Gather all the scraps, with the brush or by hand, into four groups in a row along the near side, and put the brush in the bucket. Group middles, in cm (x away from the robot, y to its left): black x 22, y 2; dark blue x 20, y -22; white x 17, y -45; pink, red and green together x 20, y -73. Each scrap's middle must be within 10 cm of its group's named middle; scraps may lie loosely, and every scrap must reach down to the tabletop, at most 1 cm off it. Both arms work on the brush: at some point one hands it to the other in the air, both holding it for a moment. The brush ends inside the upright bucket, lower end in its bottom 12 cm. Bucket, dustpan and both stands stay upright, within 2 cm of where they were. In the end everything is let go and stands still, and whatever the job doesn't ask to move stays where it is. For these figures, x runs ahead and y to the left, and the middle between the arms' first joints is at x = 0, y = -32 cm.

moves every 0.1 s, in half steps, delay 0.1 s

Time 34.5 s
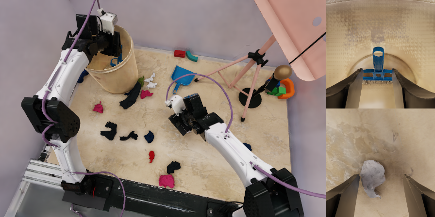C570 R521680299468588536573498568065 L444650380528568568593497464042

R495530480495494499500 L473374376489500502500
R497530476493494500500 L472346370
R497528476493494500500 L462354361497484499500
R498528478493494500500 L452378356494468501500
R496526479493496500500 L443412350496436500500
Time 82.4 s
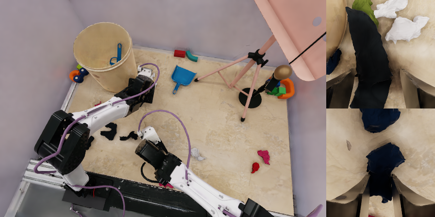C570 R491683264480588542589499545031 L472682338504574567598510483061

R511484491498500497540 L500498500501500502460
R519470481494500494516 L502500499500500500460
R516428465497474499512 L502500499500500500460
R509390450501448509507 L502500499500500500460
R514384419503416524500 L499488491497502502490
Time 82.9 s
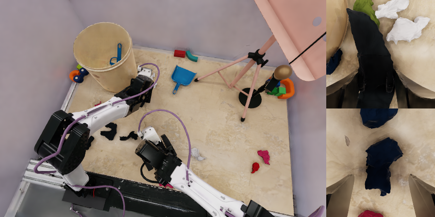C570 R493680263480589541588498547081 L472682339503574567598511483048

R519404390503392531500 L498478485491502505490
R550464366497392525500 L500456484491504505490
R564512360494398520500 L504434484493508504490
R561534385492424514500 L509412480494534501490
R552532412493448511500 L517392482496560498490
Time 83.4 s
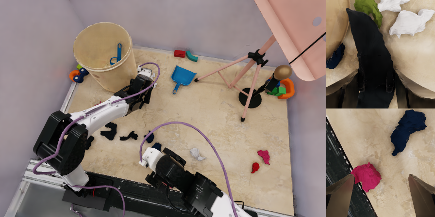C570 R501666243448583522549508587081 L470680336502578563597514480048

R526518447495468510500 L507390473499582494490
R511512468495478508500 L486400462499592494490
R502510480494486506500 L460434447498594497490
R502510485496488505500 L449468428494596501490
R504510484495490503500 L444494412490598504490
